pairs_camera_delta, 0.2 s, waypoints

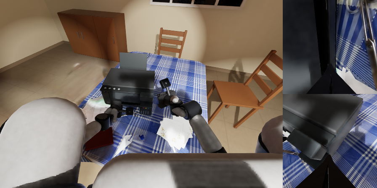R 100 11 667, -40 -20 90, 89 -34 32, 0. L -141 79 772, 15 -13 98, -11 98 14, 0. Base. Camera 666, 0 -70 -71

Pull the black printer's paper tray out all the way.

R: position x=+17 y=+3 z=-15 rotation rx=+0.3 ry=-0.2 rz=+0.4 grip=+35 | L: position x=+0 y=+1 z=+6 rotation rx=-0.1 ry=-0.3 rz=-0.2
